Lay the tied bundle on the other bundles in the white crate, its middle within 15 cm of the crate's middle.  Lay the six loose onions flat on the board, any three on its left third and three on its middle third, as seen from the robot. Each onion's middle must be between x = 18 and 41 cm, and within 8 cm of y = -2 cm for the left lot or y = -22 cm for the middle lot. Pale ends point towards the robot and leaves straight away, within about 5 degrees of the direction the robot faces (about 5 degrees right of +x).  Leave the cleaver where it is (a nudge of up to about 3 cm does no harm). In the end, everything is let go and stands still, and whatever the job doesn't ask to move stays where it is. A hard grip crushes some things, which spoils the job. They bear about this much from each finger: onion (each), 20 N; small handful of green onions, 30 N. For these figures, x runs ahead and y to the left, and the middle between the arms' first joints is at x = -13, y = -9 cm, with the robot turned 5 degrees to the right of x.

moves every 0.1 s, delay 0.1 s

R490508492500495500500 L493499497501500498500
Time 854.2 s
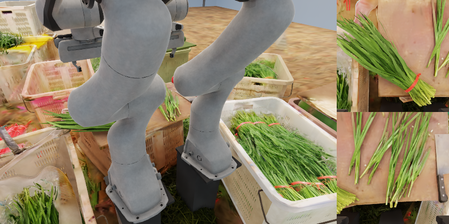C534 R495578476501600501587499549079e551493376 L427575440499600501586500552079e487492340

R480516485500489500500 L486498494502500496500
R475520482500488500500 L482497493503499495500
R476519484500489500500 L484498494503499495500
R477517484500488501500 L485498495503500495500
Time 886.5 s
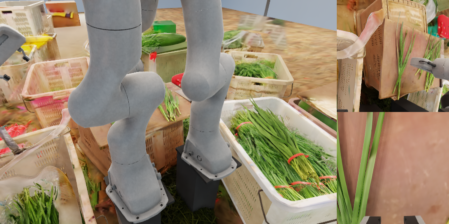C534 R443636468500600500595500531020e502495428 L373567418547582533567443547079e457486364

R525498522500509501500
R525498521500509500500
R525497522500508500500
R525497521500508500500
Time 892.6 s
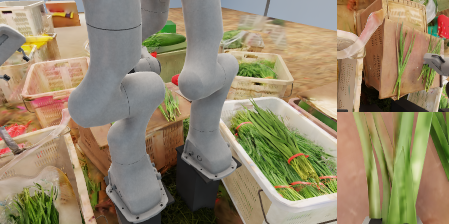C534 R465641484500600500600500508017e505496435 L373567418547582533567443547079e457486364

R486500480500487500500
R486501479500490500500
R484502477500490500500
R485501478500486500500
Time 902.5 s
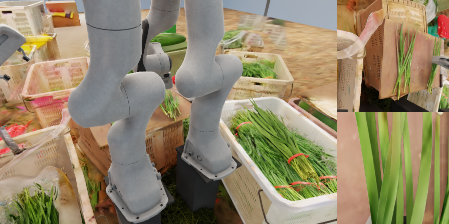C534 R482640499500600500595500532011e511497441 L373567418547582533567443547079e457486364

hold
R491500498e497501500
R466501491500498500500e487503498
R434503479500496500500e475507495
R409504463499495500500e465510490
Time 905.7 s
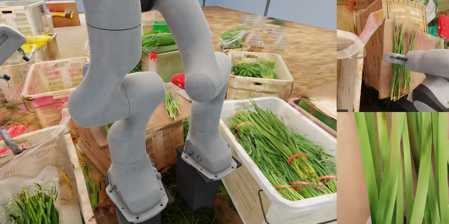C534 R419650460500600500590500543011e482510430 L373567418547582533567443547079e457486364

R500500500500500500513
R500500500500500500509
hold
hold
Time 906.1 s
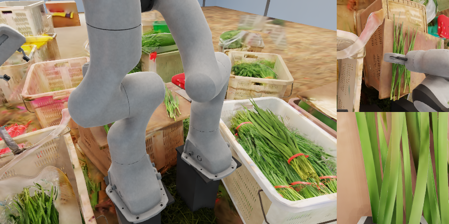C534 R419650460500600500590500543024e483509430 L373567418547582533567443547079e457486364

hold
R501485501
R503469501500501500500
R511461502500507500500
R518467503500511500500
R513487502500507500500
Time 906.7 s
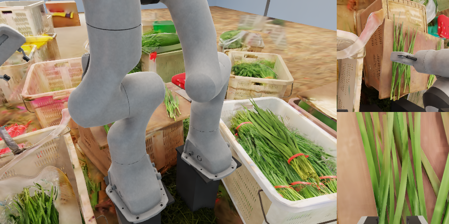C534 R421639461500600500593500537024e489503427 L373567418547582533567443547079e457486364

R504497500
R498501498
hold
hold
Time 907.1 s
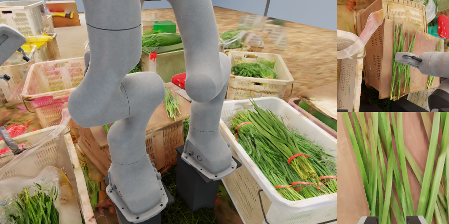C534 R423637461500600500594500533024e492501426 L373567418547582533567443547079e457486364

hold
R506499505e503499502
R523498518500501500500e511495506
R548496534500502500500e523490510
R572494544500504500500e535485512
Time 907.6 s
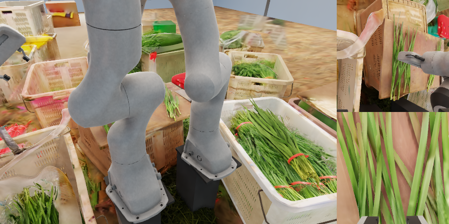C534 R426637464500600500595500533024e493500427 L373567418547582533567443547079e457486364

R587493542500504500500e542483509
R595493533500504501500e546483504
R599494522501505501500e546483497
R597496510501505501500e543485491
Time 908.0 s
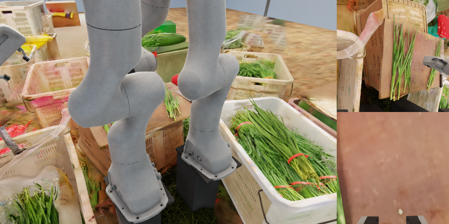C534 R465634482500600499597500524024e511493431 L373567418547582533567443547079e457486364

R586497499501504500500e536488486
R570498492500503500500e528491484
R551498489e520493485
R529499492501501500500e511496490
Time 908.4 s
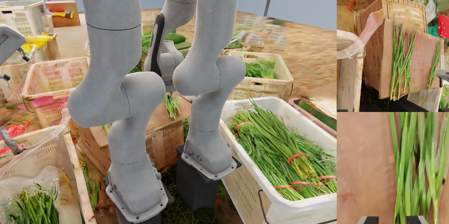C534 R499633482500600499598500518024e525489427 L373567418547582533567443547079e457486364

R509499496e504498495
hold
hold
hold
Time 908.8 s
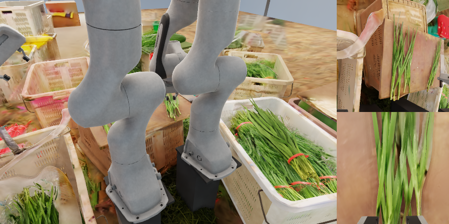C534 R504633481500600500598500517024e527488424 L373567418547582533567443547079e457486364

hold
R500514500500500500512
R500525500500500500512
R499530500500500500508
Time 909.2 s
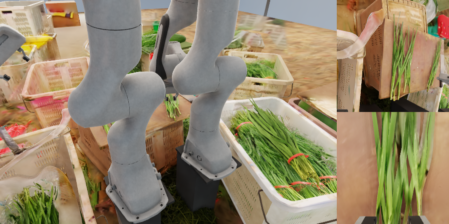C534 R504634481500600500598500517028e527488425 L373567418547582533567443547079e457486364

R499522501
R500514501
R500513500
R500513501
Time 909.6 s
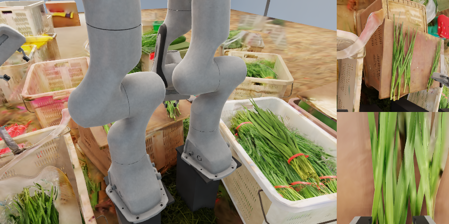C534 R504644480500600500598500517036e521494439 L373567418547582533567443547079e457486364

R500510502
R500508501
R501507500
R500507500
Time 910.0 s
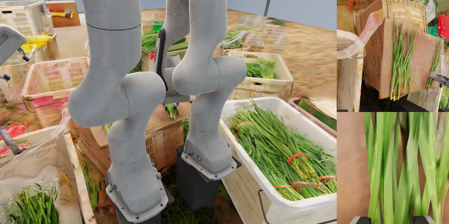C534 R504648480500600500598500517036e519496444 L373567418547582533567443547079e457486364

R500505501
R500504501
R501503500
R501503500
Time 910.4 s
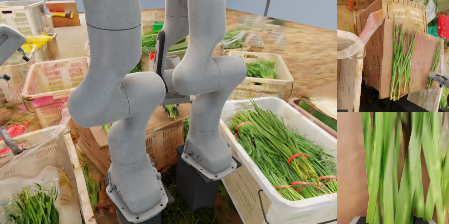C534 R504650480500600500598500517036e518498446 L373567418547582533567443547079e457486364

R500502500
hold
hold
hold
hold
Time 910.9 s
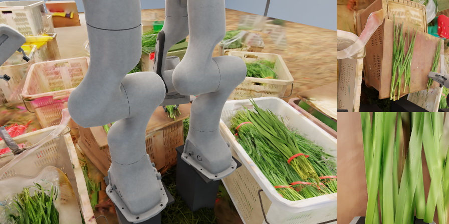C534 R504650480500600500598500517036e518498446 L373567418547582533567443547079e457486364

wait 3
R500500500500500500489
R500500500500500500489
hold
hold
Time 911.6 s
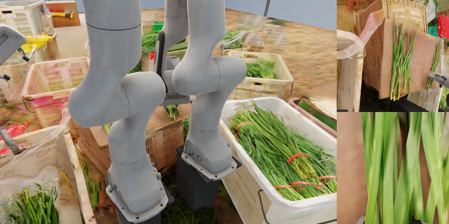C534 R504651480500600500598500517025e518498445 L373567418547582533567443547079e457486364

hold
R494479498
R487457495
R489462494
R497486495
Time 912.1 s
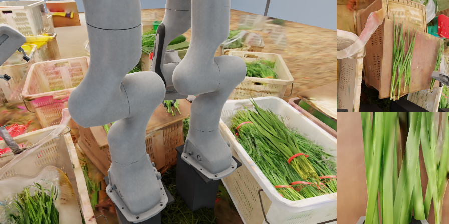C534 R501640480500600501598500518025e521493437 L373567418547582533567443547079e457486364

R503508499
R501504502
R499497501
R500498499
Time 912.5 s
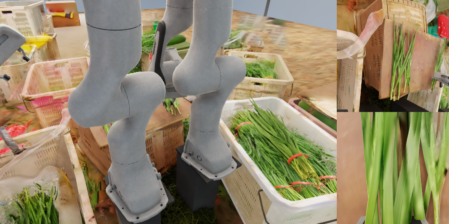C534 R500640480500600500599500517025e522491434 L373567418547582533567443547079e457486364

hold
hold
hold
hold
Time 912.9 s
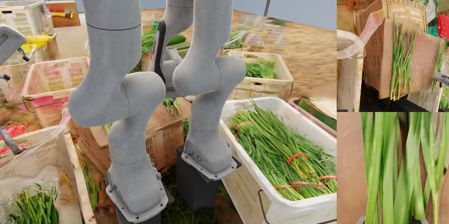C534 R500640479500600500598500517025e522491433 L373567418547582533567443547079e457486364

hold
R487501495500494500500
R473502489500489500500
R468503487500489500500
R470503488500490500500
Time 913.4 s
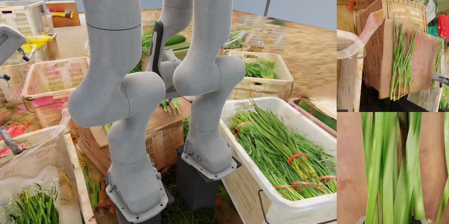C534 R494640476500600500596500528025e520491433 L373567418547582533567443547079e457486364

R472503490500489500500
R471502490500489500500
R477507492500492500500
R485511495500494500500
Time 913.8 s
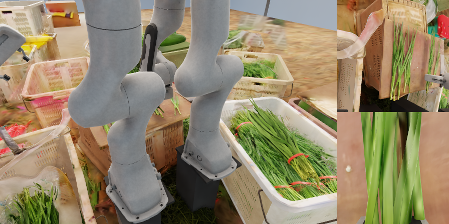C534 R483641472500600500591500541025e516492433 L373567418547582533567443547079e457486364

R489512496500495500500
R490509497500496500500
R492505498
R495504499500499499500
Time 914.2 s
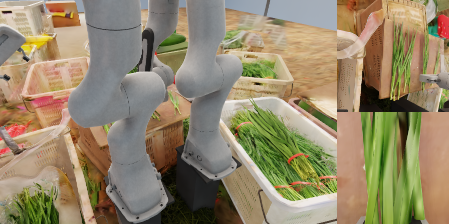C534 R477646470499600500587501549025e510495437 L373567418547582533567443547079e457486364

R498506500
R499506501
R500507501
R500507500
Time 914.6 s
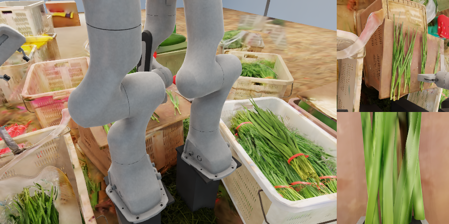C534 R476648469500600499587500549025e508497438 L373567418547582533567443547079e457486364

R500506500
R500504501
hold
hold
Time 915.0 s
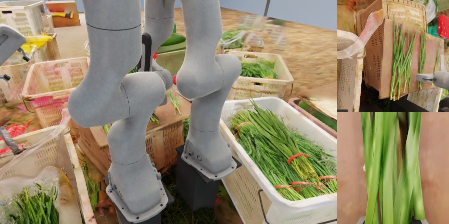C534 R476650469500600499587500549025e506499440 L373567418547582533567443547079e457486364

hold
hold
R500499500500500500514
R500499500500500500514
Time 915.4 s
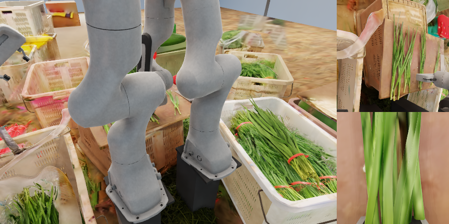C534 R476650469500600500587500549027e506499440 L373567418547582533567443547079e457486364

R500500500500500500509
hold
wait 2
R503477503
R505455505
